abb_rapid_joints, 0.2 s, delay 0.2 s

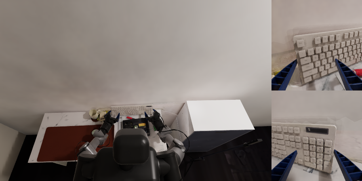R joints -29 -30 45 -43 149 28 110, 543 -210 74, 90 35 -27, 34 -93 -10, 89. L joints -29 21 -40 -38 -151 29 -102, 541 148 70, 90 -38 -22, -37 -92 9, 90. Camera -83 -38 1406, 56 -3 -83, -4 -100 1
T_ROB_R: MoveAbsJ [-29.0,-30.1,44.9,-42.6,148.7,27.5,109.9], vmax, fine, tool0;
T_ROB_R: g_MoveTo 88.9;
T_ROB_L: MoveAbsJ [-29.1,21.3,-40.4,-38.2,-150.8,29.1,-101.7], vmax, fine, tool0;
T_ROB_L: g_MoveTo 90.1;

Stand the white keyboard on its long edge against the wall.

T_ROB_R: MoveAbsJ [-31.9,-28.0,47.3,-36.2,149.8,31.4,112.7], vmax, fine, tool0;
T_ROB_R: g_MoveTo 87.5;
T_ROB_L: MoveAbsJ [-31.9,19.7,-42.4,-32.4,-151.7,32.6,-104.1], vmax, fine, tool0;
T_ROB_L: g_MoveTo 88.1;
